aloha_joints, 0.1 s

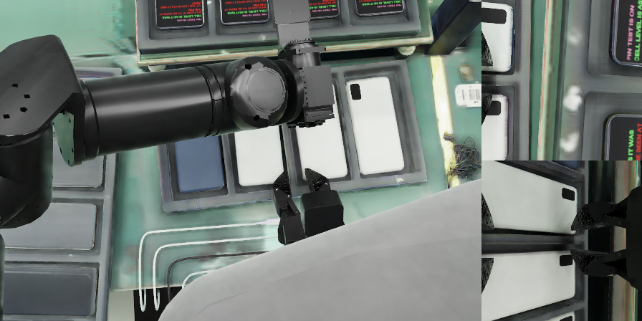R joints -28 -33 105 -102 -59 -21 -75, 290 -54 33, 76 2 -65, 4 -100 1, 27. L joints -65 11 -106 -77 136 2 63, 420 -43 37, 26 1 -96, 4 -100 0, 25. Camera 150 46 929, 19 -1 -98, -8 -100 0
[-1.126, 0.186, -1.842, -1.338, 2.365, 0.037, 1.100, 0.28, -0.495, -0.578, 1.831, -1.782, -1.029, -0.363, -1.318, 0.29]

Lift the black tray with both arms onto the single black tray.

[-1.124, 0.184, -1.840, -1.335, 2.368, 0.041, 1.100, 0.26, -0.498, -0.575, 1.828, -1.785, -1.031, -0.362, -1.315, 0.31]
